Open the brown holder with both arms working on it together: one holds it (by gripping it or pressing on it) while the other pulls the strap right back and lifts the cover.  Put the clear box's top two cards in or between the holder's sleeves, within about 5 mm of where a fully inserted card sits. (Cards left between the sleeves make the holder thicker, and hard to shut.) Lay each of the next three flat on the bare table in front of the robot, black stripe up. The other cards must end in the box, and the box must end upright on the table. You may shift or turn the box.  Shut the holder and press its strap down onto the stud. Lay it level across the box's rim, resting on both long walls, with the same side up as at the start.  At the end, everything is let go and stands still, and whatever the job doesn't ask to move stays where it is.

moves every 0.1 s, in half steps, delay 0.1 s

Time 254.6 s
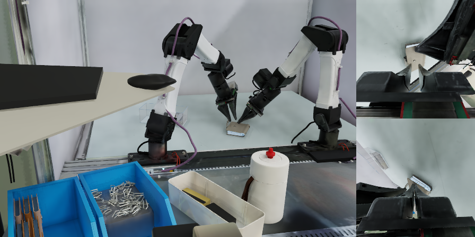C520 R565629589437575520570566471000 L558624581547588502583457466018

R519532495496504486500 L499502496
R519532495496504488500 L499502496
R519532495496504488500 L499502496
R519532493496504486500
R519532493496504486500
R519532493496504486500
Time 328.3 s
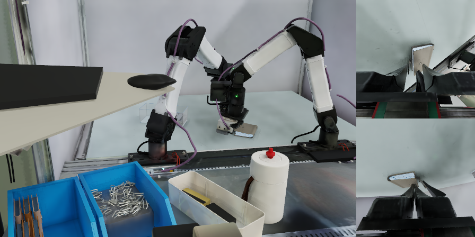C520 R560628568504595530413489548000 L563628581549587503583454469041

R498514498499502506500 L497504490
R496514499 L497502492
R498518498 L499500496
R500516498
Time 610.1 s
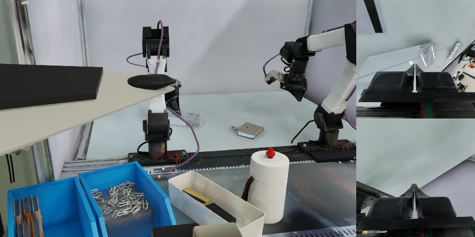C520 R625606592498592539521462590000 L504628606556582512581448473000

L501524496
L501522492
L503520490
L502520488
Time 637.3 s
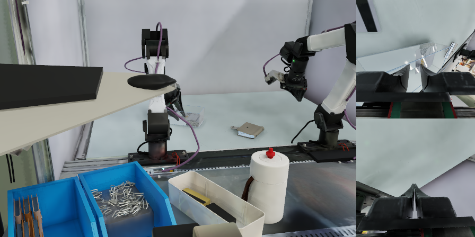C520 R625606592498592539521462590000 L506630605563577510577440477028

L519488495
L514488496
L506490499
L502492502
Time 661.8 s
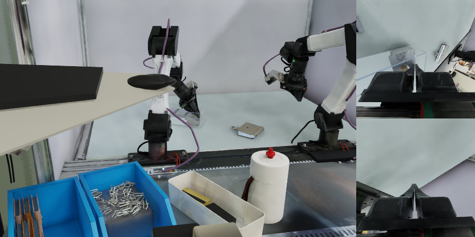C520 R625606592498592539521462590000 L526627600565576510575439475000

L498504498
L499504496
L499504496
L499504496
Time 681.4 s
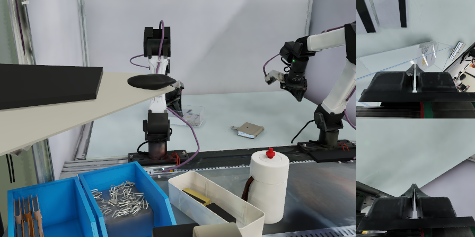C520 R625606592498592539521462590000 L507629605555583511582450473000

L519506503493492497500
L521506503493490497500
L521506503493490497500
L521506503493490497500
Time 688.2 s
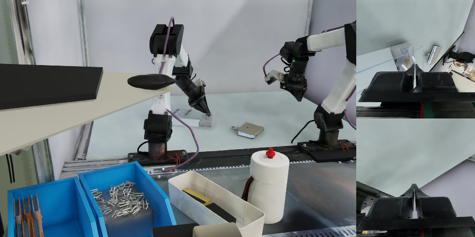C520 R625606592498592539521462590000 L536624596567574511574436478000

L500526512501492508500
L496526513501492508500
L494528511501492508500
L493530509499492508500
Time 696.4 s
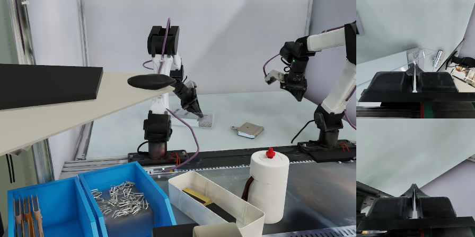C520 R625606592498592539521462590000 L528627602566572520575437480000

L501482480487506506500
L507476479488506504500
L515472478492504501500
L523470478494504499500
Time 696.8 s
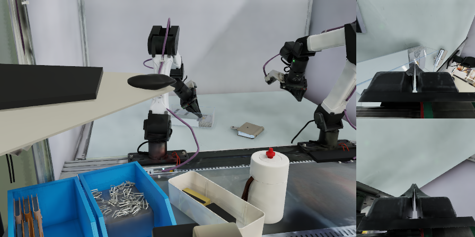C520 R625606592498592539521462590000 L527627601563575517577439480000

L535470479493502497500
L547470477495502497500
L555470474495502497500
L555474474495502495500
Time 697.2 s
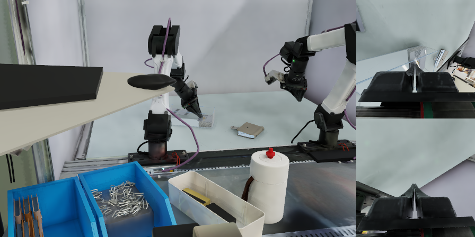C520 R625606592498592539521462590000 L528627601562577516578441481000

L549474477495502493500
L541476480497500492500
L541478480497500492500
L540478480497500492500
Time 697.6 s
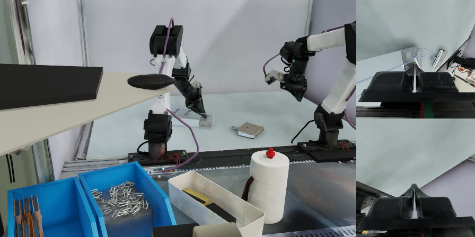C520 R625606592498592539521462590000 L532627600561577516579442481000

L538482480497502492500
L535486479497502492500
L529486480497502492500
L527486480495502493500
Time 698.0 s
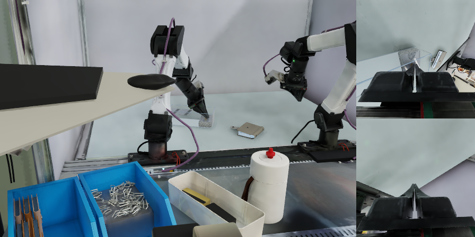C520 R625606592498592539521462590000 L534627600561577516579441480000

L525486478495502493500
L525486478495502493500
L525486480495502493500
L525486478495502493500
L523486480497502494500
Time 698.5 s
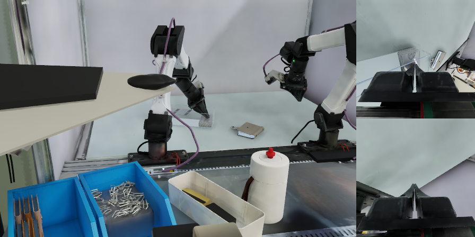C520 R625606592498592539521462590000 L535627600562577517579441481000

L519486481495502495500
L515486482495502495500
L508486487495502495500
L503488492
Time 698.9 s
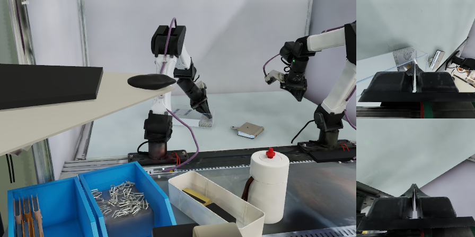C520 R625606592498592539521462590000 L537627598562577516578441480000

L501486494
L501488496
L500488500
L501488504
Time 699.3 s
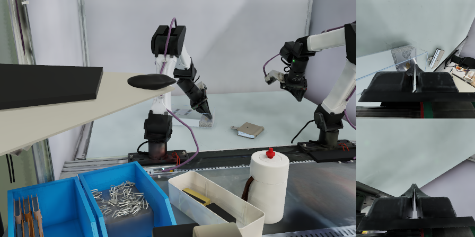C520 R625606592498592539521462590000 L537627596563577513578440482000

L501488508
L503488510506500497500
L503490510506500497500
L503492510
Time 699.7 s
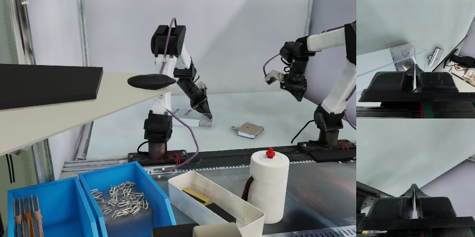C520 R625606592498592539521462590000 L537626596563576513577439482000

L501496510
L501498508
L503498508
L503498508
L501498508
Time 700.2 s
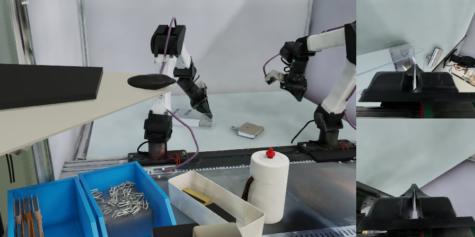C520 R625606592498592539521462590000 L538626596564576513577439482000

L501498506
L501500504
hold
hold
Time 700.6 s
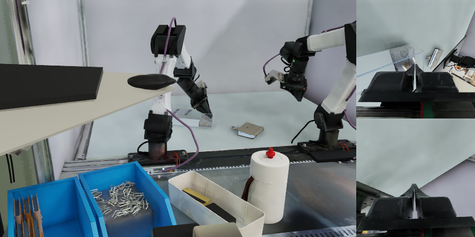C520 R625606592498592539521462590000 L538626597564576514577439481000

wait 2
L500508500
L500514500
L500520500
L497526496
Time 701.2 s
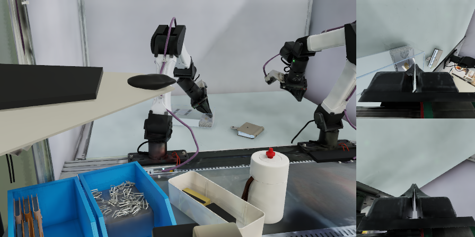C520 R625606592498592539521462590000 L538625597564575515576439480000

L491528495
L485530492494500503500
L481528493492500503500
L475528494492500503500
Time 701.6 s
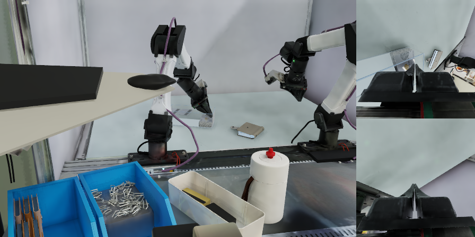C520 R625606592498592539521462590000 L538625598565574517576439479000

L476528491492502503500
L476528489492502503500
L478528487492504503500
L478528487490504503500
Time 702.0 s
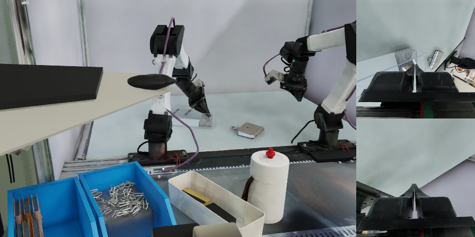C520 R625606592498592539521462590000 L536625600565574518576439479000

L476528485490504503500
L476528485490504503500
L482528485488504504500
L486528484488504504500
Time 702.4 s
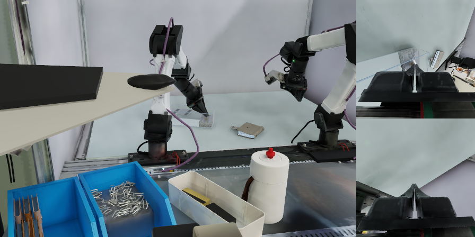C520 R625606592498592539521462590000 L533625601564574519576439479000

L489528481488504502500
L491526483490504501500
L492526485490502501500
L492526485488502504500
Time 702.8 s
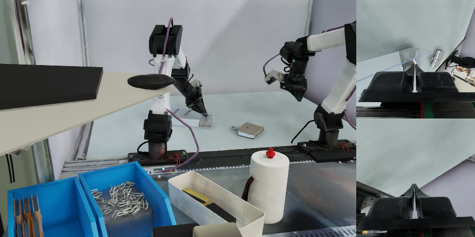C520 R625606592498592539521462590000 L533626600565574518576439479000

L494526485490502503500
L494518487492502503500
L494514489495502505500
L495514491495500505500
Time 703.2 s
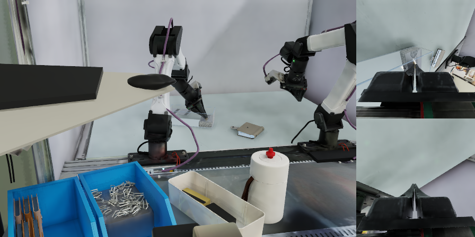C520 R625606592498592539521462590000 L533627600565574516575438479000

L495514491495500505500
L495514491495500505500
L495512491495500505500
L495512493495500505500
L495512493497500505500
L495512493
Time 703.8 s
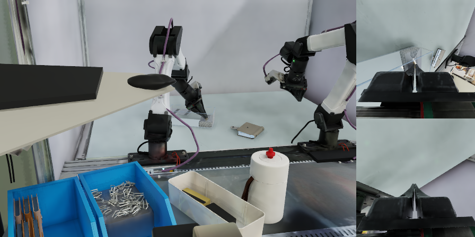C520 R625606592498592539521462590000 L533627600566574515575437479000

L495512493
L495512495
L495512495
L493512495
L493512495
L493512495
L495512493
L495514493
L495518491
L489518494
L485518494
L481518495
L477518495
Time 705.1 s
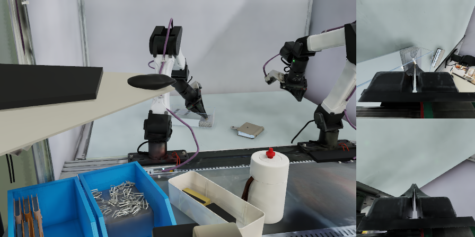C520 R625606592498592539521462590000 L533627599567573515574437479000

L473518498497498507500
L469518498497498508500
L470516500497496508500
L472518500499496510500
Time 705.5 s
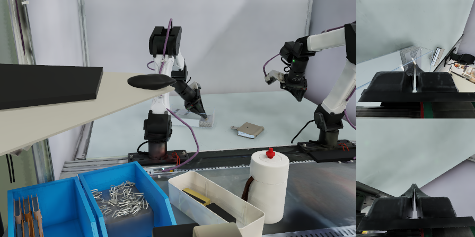C520 R625606592498592539521462590000 L532627599568572514573435479000

L474516502499496510500
L476516503502496512500
L476516503502496512500
L476516503502496512500
L478516503502496512500
L478516503502496512500
L476516503502496512500
L476516503502496512500
L478518503502496512500
L478518503502496512500
L476516503502496512500
L472516504502496512500
L470516504502496512500
L467516507500496512500
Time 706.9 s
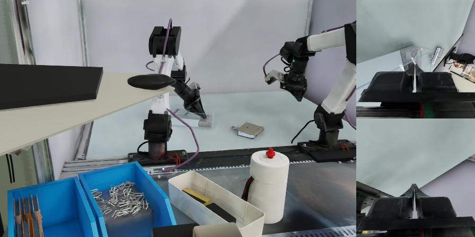C520 R625606592498592539521462590000 L531627599569572513572434479000

L463516508502496512500
L461516510502496512500
L461516512504496512500
L466516513504496512500
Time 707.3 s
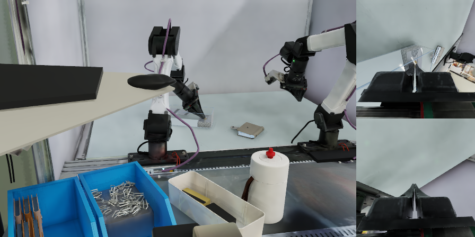C520 R625606592498592539521462590000 L530627598569572512572434480000

L470516513506496513500
L474516514506496513500
L474516514506496513500
L474516514506496513500
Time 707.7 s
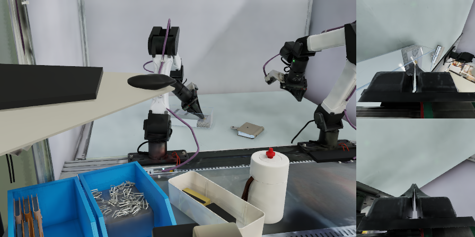C520 R625606592498592539521462590000 L529627598569571511572433480000

L474516514506496513500
L474516514506496513500
L474516514506496513500
L474516514506496513500
L474516514506496513500
L474516514506496513500
L474516514506494513500
L476516514506494513500
L474514514506494513500
L473512512504494514500
L471512512504494514500
L471510512506494513500
L472510514506494513500
L470510515506496513500
L472510514506496513500
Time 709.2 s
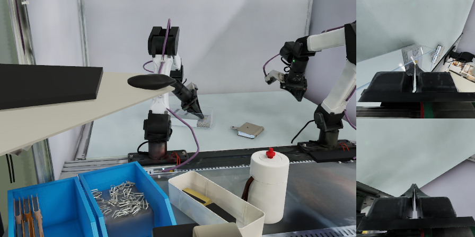C520 R625606592498592539521462590000 L529627598569571511572433480000

L472510514506496513500
L474510516508494513500
L476510518508494513500
L478510515508496511500
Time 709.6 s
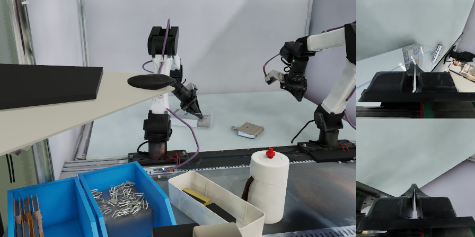C520 R625606592498592539521462590000 L528627598569572510572434481000

L478510515506496511500
L478510515506496511500
L480510515506496511500
L482510515508496511500
L484508514508496511500
L484508514508496511500
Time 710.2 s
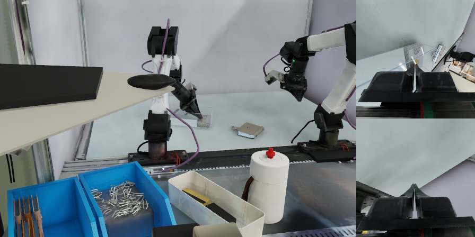C520 R625606592498592539521462590000 L527627598568572510573434481000

L484508514508496511500
L484508514508496511500
L484510514508496511500
L484510514508496511500
L484508514508496511500
L484508514508496511500
L484510514508496511500
L482510517508496511500
L481510519508496511500
L479508519508496511500
L475510520508496511500
L475508520508496511500
L475510522507496509500
L479510519507498509500
L483510519507498509500
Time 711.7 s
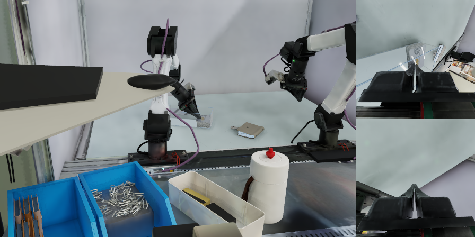C520 R625606592498592539521462590000 L525627598568573511573435482000

L487508518507498509500
L487508518507498509500
L487508518507498509500
L487508518509498509500
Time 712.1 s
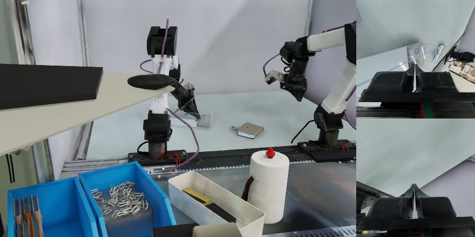C520 R625606592498592539521462590000 L525627598567573510574435482000

L488508518509498507500
L488508518509496507500
L488508518509496507500
L488508518507496507500
L488508518509496507500
L488508518509496507500
L488508518509496507500
L488506516509496507500
L488502514509496507500
L490496514509496507500
L492492513509496507500
L494482513507496507500
L494472513507496507500
L494472513507496507500
L498472512509498505500
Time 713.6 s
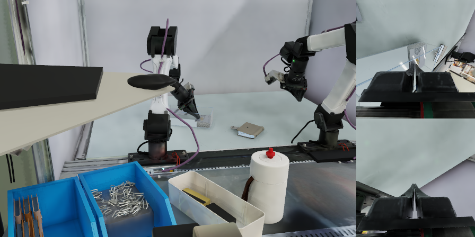C520 R625606592498592539521462590000 L524627598566575510575436482000

L502472512510498503500
L506470511510498499500
L510466511509500495500
L518462510511500490500
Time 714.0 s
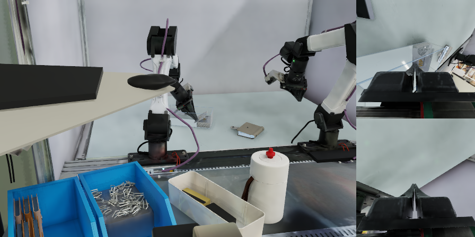C520 R625606592498592539521462590000 L521629599560579511579441483000

L520460509510502488500
L520462509508502489500
L517468508506500489500
L515478506504500489500
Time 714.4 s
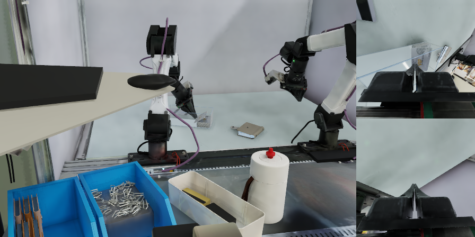C520 R625606592498592539521462590000 L521626599561579513579442482000

L513486506503500490500
L509492505501500494500
L507496505
L503498506
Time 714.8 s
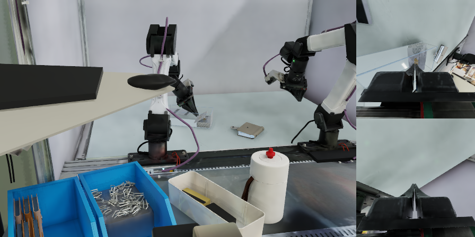C520 R625606592498592539521462590000 L523624599563576514577439481000

L501500506
L501500504
L501500504
hold
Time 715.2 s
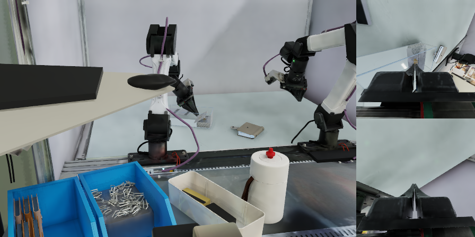C520 R625606592498592539521462590000 L523624600564576514577439481000

hold
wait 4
L508498497
L517494493
L523496493
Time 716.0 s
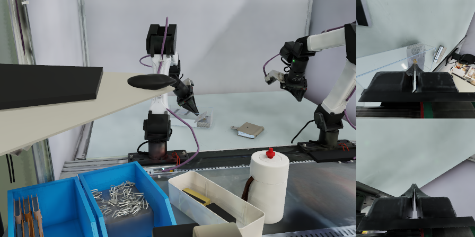C520 R625606592498592539521462590000 L524624600564575514577439481000

L521500495
L514506498
L506514499
L503518495
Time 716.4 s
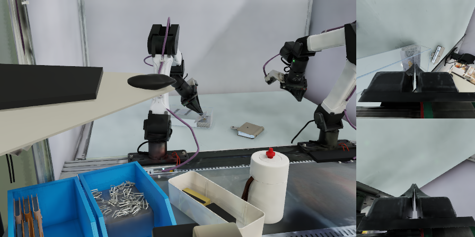C520 R625606592498592539521462590000 L528623600565575513576438480000

L503524492
L502530488
L500534484
L498532484495498505500
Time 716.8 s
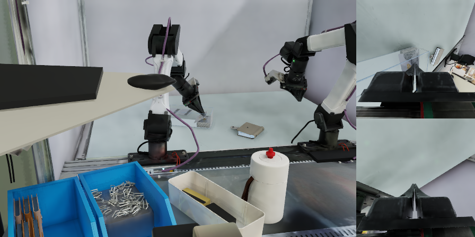C520 R625606592498592539521462590000 L530624601566574515575438479000

L494532485495498505500
L494528485495500505500
L493522483495500505500
L493514483495500505500
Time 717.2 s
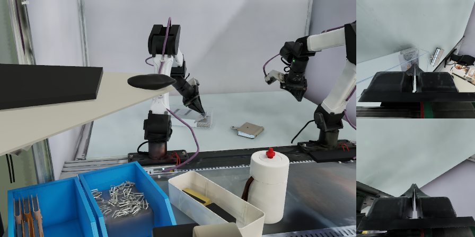C520 R625606592498592539521462590000 L530624601566574516575437479000

L493506483495500505500
L497504482495500505500
L501502482495500505500
L509502478495500505500
L513502478495500505500
L515504480495498505500
L511508480495498507500
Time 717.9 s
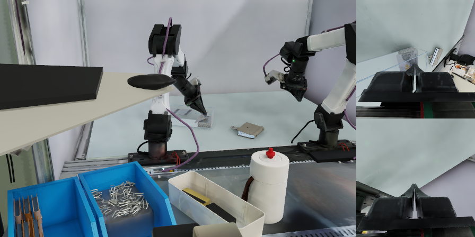C520 R625606592498592539521462590000 L532623600566574515575437478000

L510512482495496507500
L508514485497496507500
L506516485497498507500
L502516486497498507500
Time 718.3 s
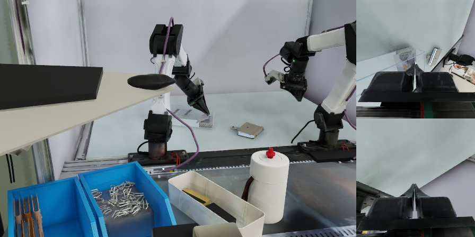C520 R625606592498592539521462590000 L535623599566574514575437479000

L496516486497498507500
L490516489497496507500
L489516492499496506500
L487518492499496506500
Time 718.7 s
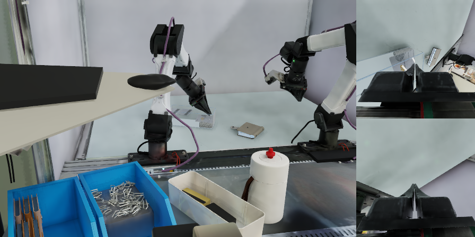C520 R625606592498592539521462590000 L536623598566574513575437479000

L486518490499496506500
L489514492499496506500
L492506497
L496498503
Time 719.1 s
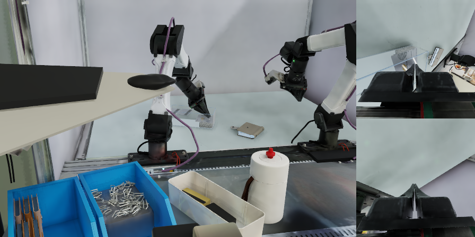C520 R625606592498592539521462590000 L535625597564576513576438481000

L498496502
hold
hold
hold
